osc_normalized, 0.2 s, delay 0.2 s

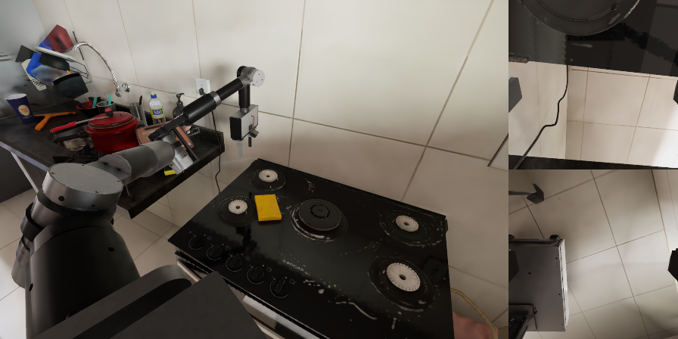R 463 -415 104, 4 1 -100, 1 -100 -1, 82. L 629 754 139, 0 0 -100, -89 -45 0, 82. Base. Head 51 34. Camera 112 57 623, 52 64 -56, 78 -63 1

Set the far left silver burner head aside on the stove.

[0.000, 0.000, 0.000, 0.000, 0.000, 0.000, -1.00, 0.153, -0.201, -0.161, -0.004, 0.000, 0.001, -1.00, 0.000, 0.000, -0.001, 0.000, 0.000]
